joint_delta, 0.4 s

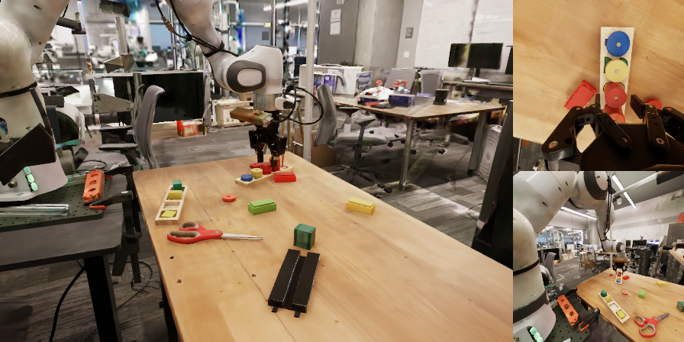R joints 2 39 4 -108 -2 146 -24, 629 63 47, 0 0 -100, -50 86 0, 50. Camera 329 -934 389, 24 91 -34, 97 -26 0

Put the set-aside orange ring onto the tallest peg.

R528456508493499462536499
